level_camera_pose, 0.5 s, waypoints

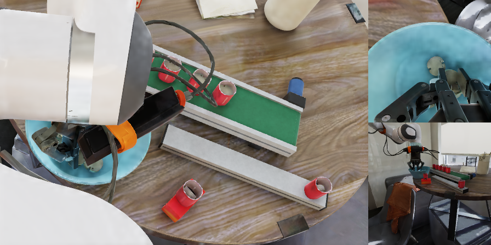R 66 677 279, 13 97 -21, -80 -2 -60, 23. Camera 711, 28 85 45, 95 -31 0
R517669320513597479420498440023

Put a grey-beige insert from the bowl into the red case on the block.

R527653314511598484428497431000
